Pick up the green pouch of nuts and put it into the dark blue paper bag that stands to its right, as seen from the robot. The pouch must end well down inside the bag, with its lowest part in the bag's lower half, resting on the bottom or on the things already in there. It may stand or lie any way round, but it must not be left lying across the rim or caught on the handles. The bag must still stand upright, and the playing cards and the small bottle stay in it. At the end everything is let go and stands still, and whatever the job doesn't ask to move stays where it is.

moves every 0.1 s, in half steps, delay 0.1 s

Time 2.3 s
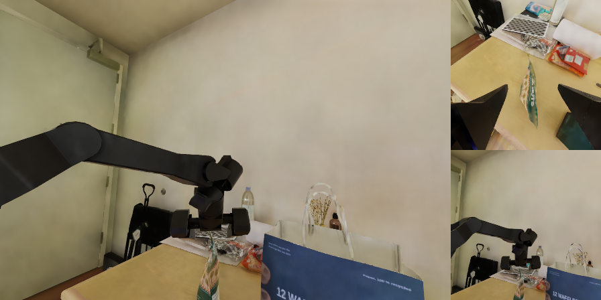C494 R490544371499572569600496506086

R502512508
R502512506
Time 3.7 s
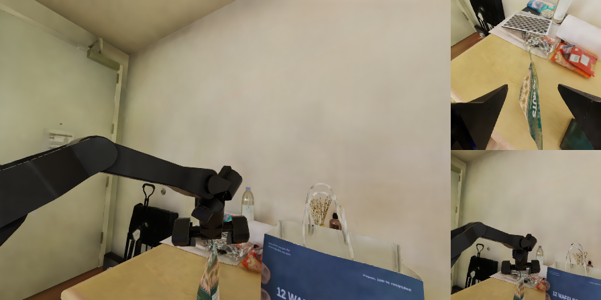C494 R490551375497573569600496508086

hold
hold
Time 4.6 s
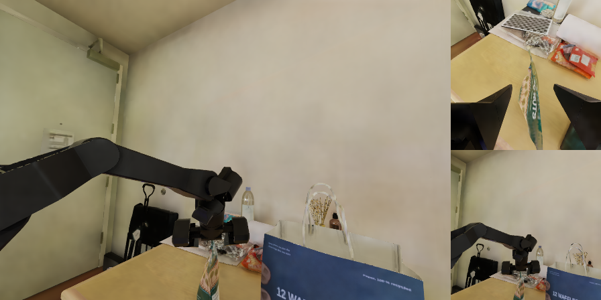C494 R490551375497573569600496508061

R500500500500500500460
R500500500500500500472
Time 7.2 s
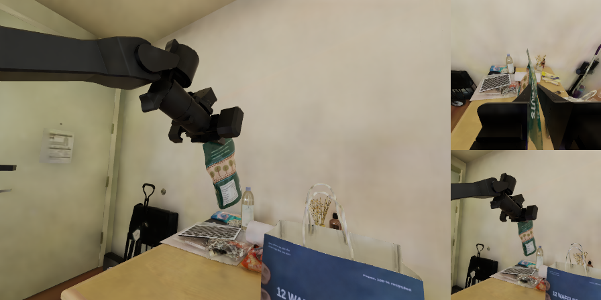C494 R495480359552534579584497446008

hold
R499496498
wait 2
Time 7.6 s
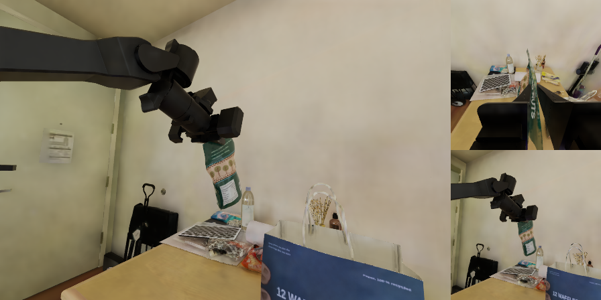C494 R495480359552534579584497446008

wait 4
R514500491500508500492
R549496464499528503492
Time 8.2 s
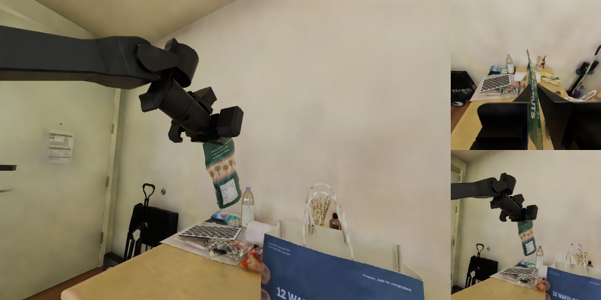C494 R496480359552534579584497446008

R588496428495552504492
R610492396495570504492
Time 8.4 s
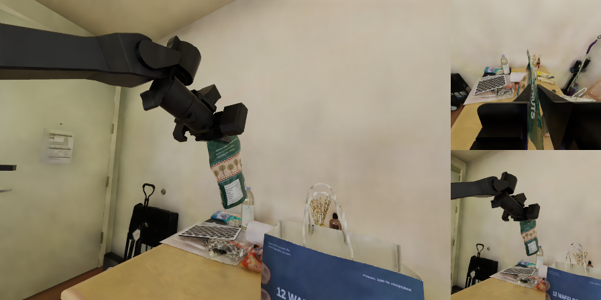C494 R501479354561534572577497436008

R606492383496572501492
R583492392498562501492
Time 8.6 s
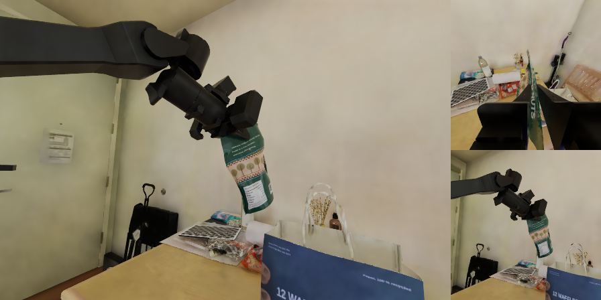C494 R512478343576536554559495419008

R549494424498542501492
R519498467498518501492
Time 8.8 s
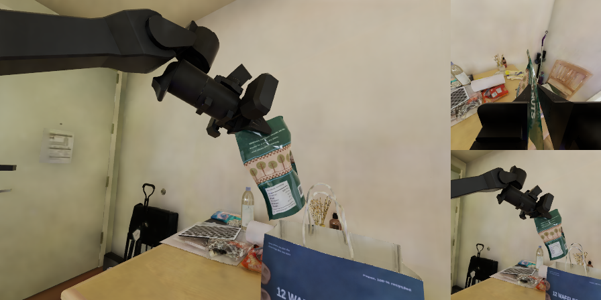C494 R520477333586536537542494409008

R505500494
hold
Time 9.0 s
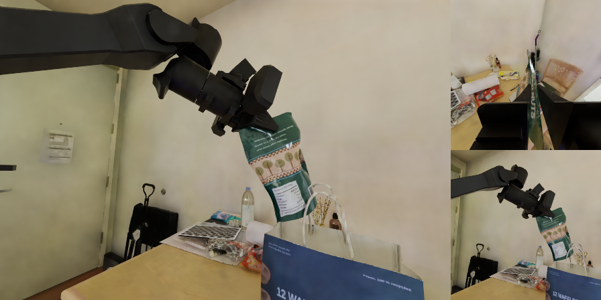C494 R521477330587536533537494407008

hold
hold
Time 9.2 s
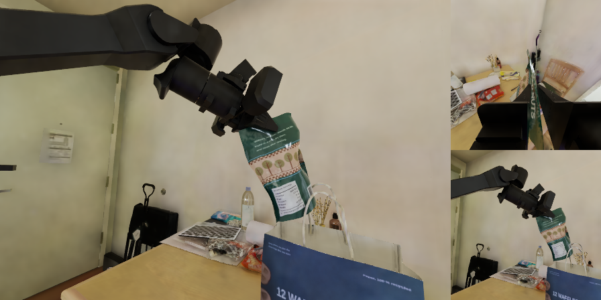C494 R521477331587536533538494408008

hold
R507510502501502504492
R513522502500504506492
R518526503500506508492
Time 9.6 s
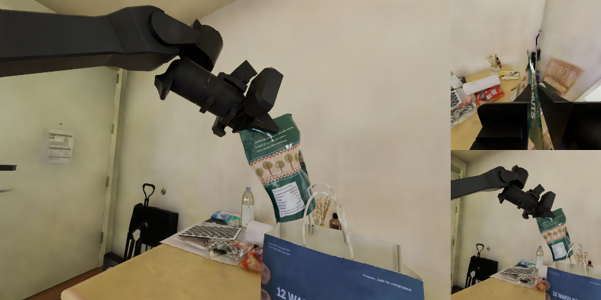C494 R522477331587537533538494408008

R518528503500506508492
R517526501502506508492
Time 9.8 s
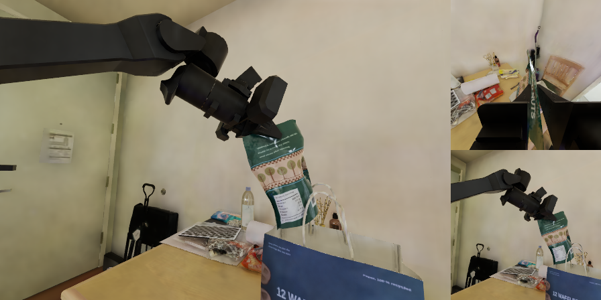C494 R524481331586540531536495407008

R519526500500506508492
R518526503500506508492
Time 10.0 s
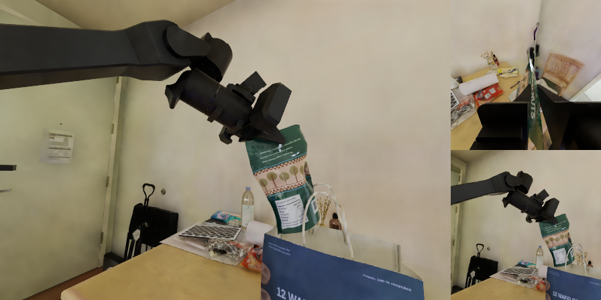C494 R525483331586542529534497406008

R516526503500506506492
R515528502500506506492
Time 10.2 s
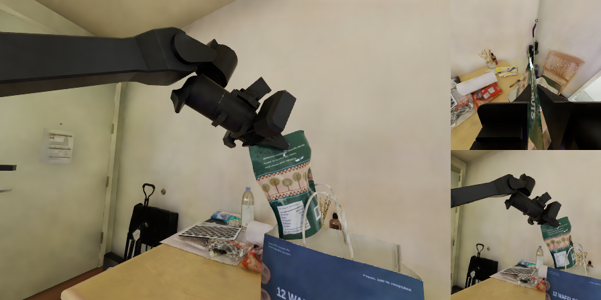C494 R527485331586543528532497405008

R514526504500504506492
R514528506500504508492
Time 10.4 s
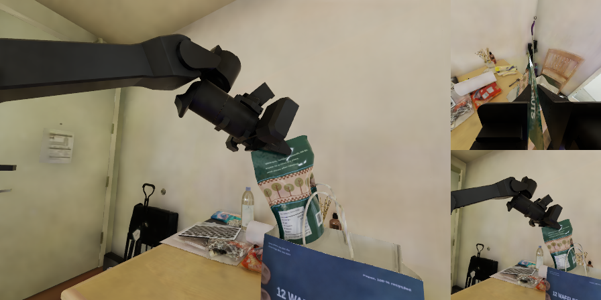C494 R528488331585545526530498405008

R514528504500504508492
R511526503500504506492
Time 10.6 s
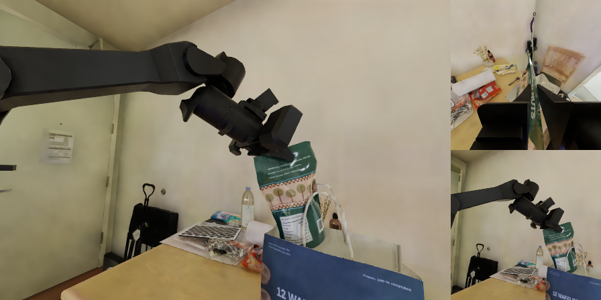C494 R530491332584548525529499404008

R512528505500504506492
R514528504500504506492
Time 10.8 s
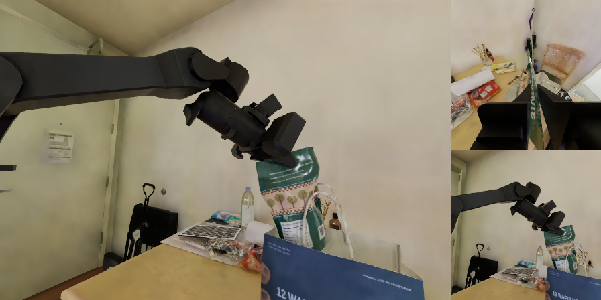C494 R531494332583550524527500404008

R514526504500504506492
R512526505498504507492
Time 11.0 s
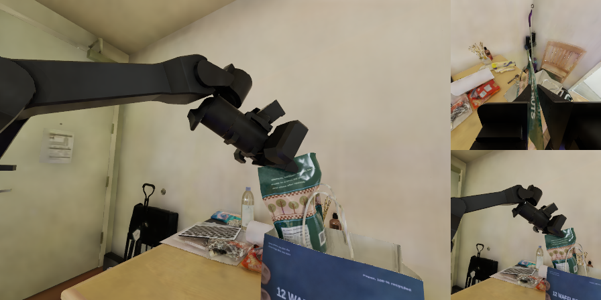C494 R532496332583551523526500404008

R512530505498504507492
R509528503498504507492
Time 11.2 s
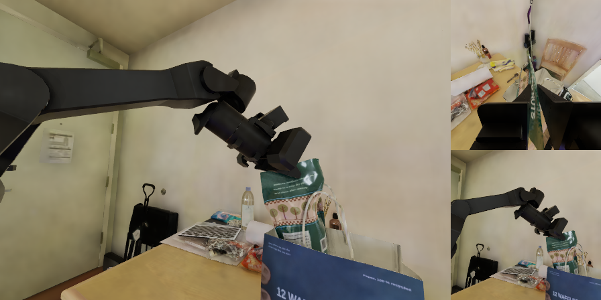C494 R533499333582554521525500403008

R510530505498504507492
R512528505498504507492
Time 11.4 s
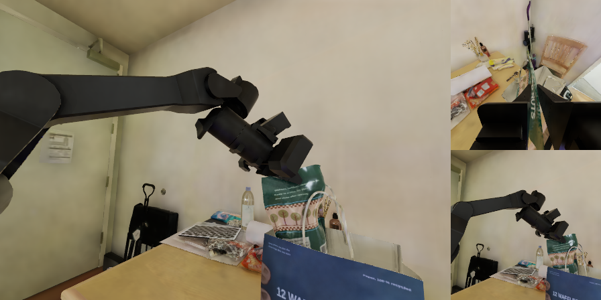C494 R534502334581556520524500403008

R511528503498504507492
R511528501500504506492
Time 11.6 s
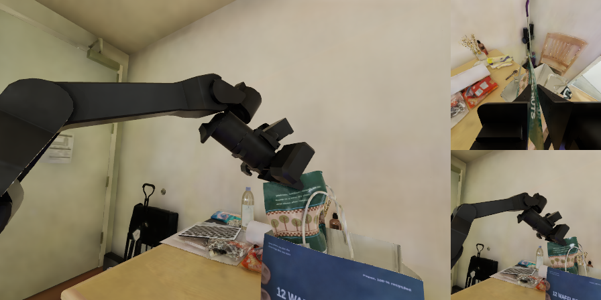C494 R535505334580558518522500403008

R509528503500504506492
R509530503498504507492
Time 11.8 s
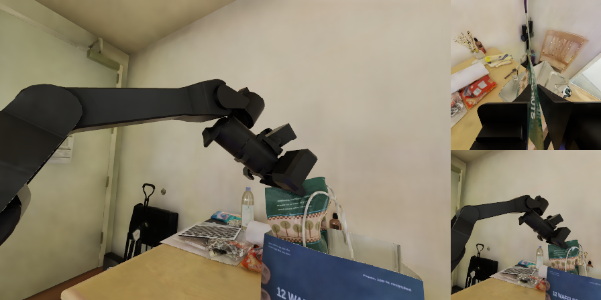C494 R536508334579559517521500402008

R508528504497504505492
R508528504497504505492
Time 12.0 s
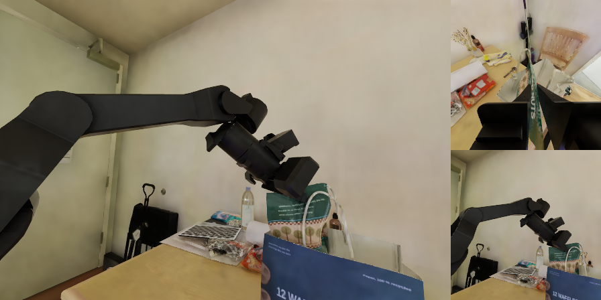C494 R537511335578561516520500402008

R508530504498504507492
R508530504498502507492
